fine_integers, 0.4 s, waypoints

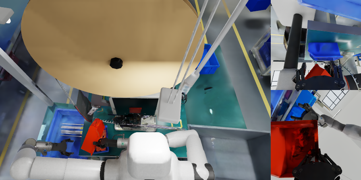R 160 304 520, 3 100 -5, -65 6 76, 7. L 153 485 385, 11 -69 -72, 97 22 -6, 72. Camera -36 45 1550, 47 2 -88, 2 -100 -1
16046,30425,52042,-6529,18616,17554,712,15289,48496,38520,15292,19676,-6877,7173

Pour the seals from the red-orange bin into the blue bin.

17233,29875,52244,-4971,20283,17747,0,15296,48488,38514,15287,19669,-6869,7240
